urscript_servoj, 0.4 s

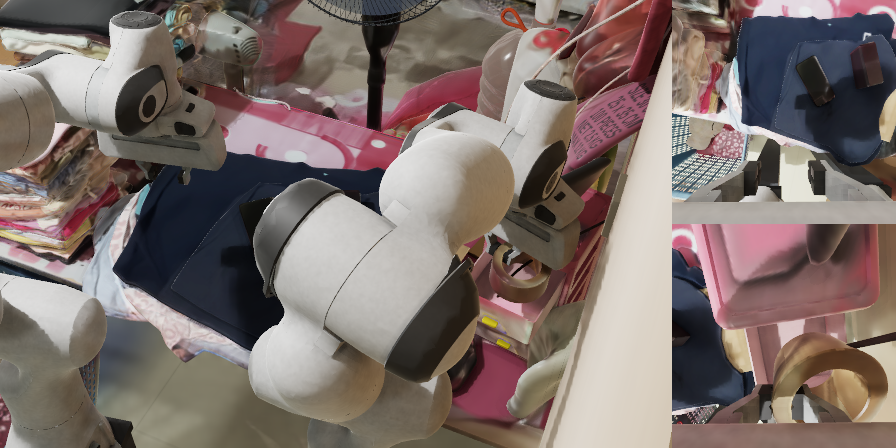R joints -3 -30 -25 -151 -13 115 57, 306 -401 296, -12 7 -99, -50 -86 0, 14. L joints -1 -35 -13 -154 -10 119 38, 338 141 318, -2 -1 -100, 1 -100 1, 41. Camera -580 -341 1228, 68 15 -72, 22 -98 0
servoj([-0.0546, -0.5229, -0.4403, -2.6350, -0.2203, 1.9997, 0.9905]) # right
rq_move(208) # right
servoj([-0.0132, -0.6088, -0.2266, -2.6899, -0.1675, 2.0695, 0.6637]) # left
rq_move(120) # left

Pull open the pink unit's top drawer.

servoj([-0.0546, -0.5276, -0.4403, -2.6364, -0.2203, 1.9997, 0.9904]) # right
rq_move(230) # right
servoj([-0.0086, -0.6603, -0.2176, -2.7213, -0.1531, 2.0662, 0.6806]) # left
rq_move(113) # left
